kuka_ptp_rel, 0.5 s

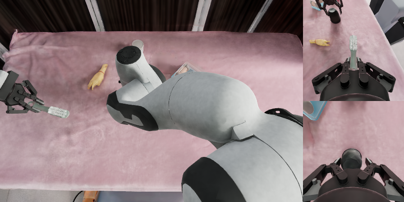R joints 11 36 15 -108 -14 142 84, 568 24 45, 0 0 -100, -100 7 0, 85. L joints 13 28 13 -107 -30 110 102, 531 395 125, -14 -49 -86, -96 27 1, 23. Camera 224 -40 862, 39 1 -92, -3 -100 -2

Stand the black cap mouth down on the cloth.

R: PTP_REL {A1 0.15, A2 0.06, A3 -0.16, A4 0.18, A5 0.23, A6 -0.17, A7 -0.24}
R: GRIP(30.5)
L: PTP_REL {A1 -0.10, A2 -0.28, A3 0.02, A4 -0.30, A5 0.02, A6 0.15, A7 -0.06}
L: GRIP(0.0)
